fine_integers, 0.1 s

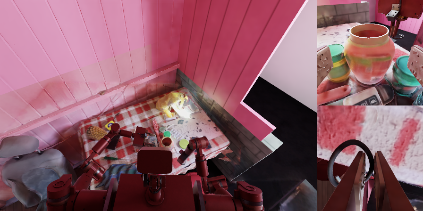R 344 -195 65, 5 5 -100, 71 -70 0, 7. L 456 41 142, -8 -97 -23, -100 8 0, 73. Camera -80 -17 1224, 63 2 -78, 3 -100 0
34439,-19503,6504,-28731,-12023,-974,679,45613,4125,14207,13095,-14273,10338,7329

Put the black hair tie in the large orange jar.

34517,-19511,7688,-28721,-11980,-1066,0,45599,4108,14208,13090,-14251,10361,7400
